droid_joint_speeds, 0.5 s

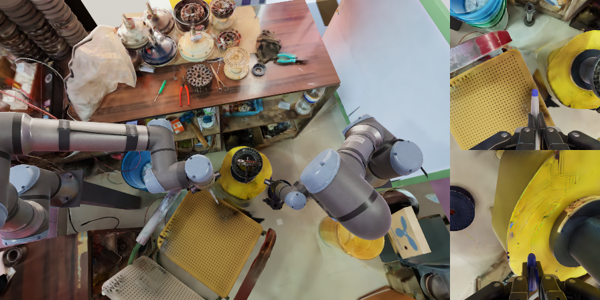R joints 36 -147 -139 6 65 -25, 17 -283 -223, 43 13 -89, 38 87 31, 12. L joints -171 -118 -97 -56 90 -110, -30 41 63, 0 1 -100, 48 -88 -1, 7. Camera -178 -29 962, 31 -1 -95, -6 -100 0

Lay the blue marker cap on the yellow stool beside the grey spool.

[-0.01, 0.00, 0.01, -0.01, 0.01, -0.01, 1.00, -0.01, -0.03, 0.01, 0.04, 0.02, -0.04, 1.00]
